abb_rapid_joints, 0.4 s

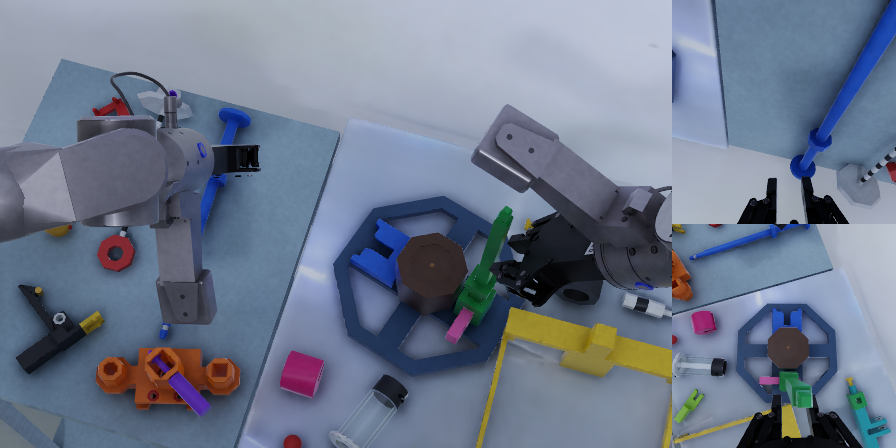R joints 97 44 -97 -92 58 47 42, 482 -75 173, 15 48 -86, 96 -30 1, 23. L joints -97 49 114 -95 36 -13 -46, 552 215 75, 52 -6 -85, -21 96 -19, 23. Camera 104 -29 1031, 39 12 -91, 29 -96 0
T_ROB_R: MoveAbsJ [96.7,44.3,-97.0,-91.8,57.7,47.4,41.7], vmax, fine, tool0;
T_ROB_R: g_MoveTo 22.7;
T_ROB_L: MoveAbsJ [-97.0,48.9,114.5,-95.0,35.8,-12.6,-45.8], vmax, fine, tool0;
T_ROB_L: g_MoveTo 22.6;

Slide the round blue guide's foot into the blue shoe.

T_ROB_R: g_MoveTo 23.5;
T_ROB_L: MoveAbsJ [-97.6,46.2,119.3,-90.9,47.8,-19.8,-41.6], vmax, fine, tool0;
T_ROB_L: g_MoveTo 23.3;
